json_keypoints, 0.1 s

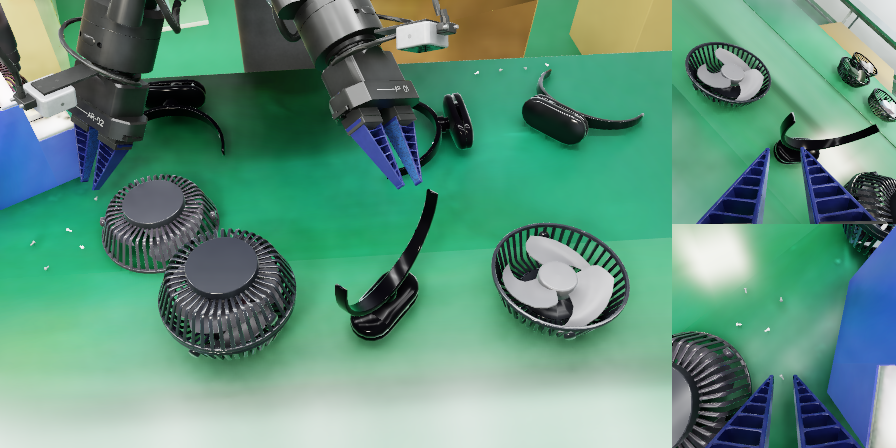R 343 -285 35, 39 -40 -83, -68 -74 3, 22. L 463 103 122, 81 36 -46, 56 -68 46, 33. Camera 972 -6 624, -67 4 -75, 7 100 -1
{"right": {"points": [296.1, -236.9, 134.2, 357.5, -269.5, 34.2, 329.3, -300.1, 35.6]}, "left": {"points": [365.3, 59.5, 176.5, 477.8, 84.9, 134.1, 448.1, 121.0, 109.7]}}

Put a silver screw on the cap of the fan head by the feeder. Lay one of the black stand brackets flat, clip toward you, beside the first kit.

{"right": {"points": [295.7, -237.1, 125.5, 356.7, -270.9, 25.7, 328.4, -300.7, 27.0]}, "left": {"points": [369.5, 52.0, 166.1, 480.6, 84.0, 124.7, 449.5, 116.7, 99.1]}}
